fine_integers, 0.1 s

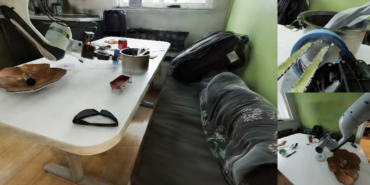R 793 96 67, 63 -75 -21, -75 -65 12, 9. Camera 280 -503 309, 67 55 -50, 65 -76 4
79260,9596,6663,19148,-7561,14641,932

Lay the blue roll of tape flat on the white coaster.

79025,9643,6753,19113,-7594,14569,42
